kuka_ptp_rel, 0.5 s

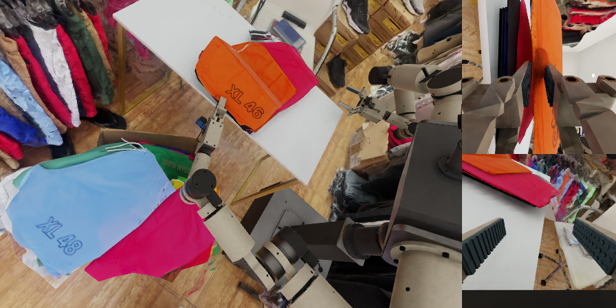R joints -30 46 -51 -119 100 -122 -82, 222 -450 285, 94 1 -34, 13 -93 34, 76. L joints -18 108 -94 -25 -75 56 1, 576 24 293, 33 -94 -7, -1 -7 100, 14. Camera 516 493 914, -9 -49 -87, -75 -53 38

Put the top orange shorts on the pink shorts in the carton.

L: PTP_REL {A1 -0.13, A2 0.03, A3 -0.78, A4 0.21, A5 -0.50, A6 0.09, A7 0.55}
L: GRIP(0.0)
